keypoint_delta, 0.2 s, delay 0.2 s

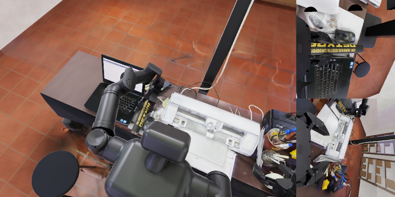R 542 861 183, 2 59 81, 100 -1 -2, 108. L -30 1104 585, -35 90 -27, -91 -26 32, 49. Camera 1135, 0 85 53, 100 0 0

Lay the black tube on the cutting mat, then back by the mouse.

L500501500488497504512504496
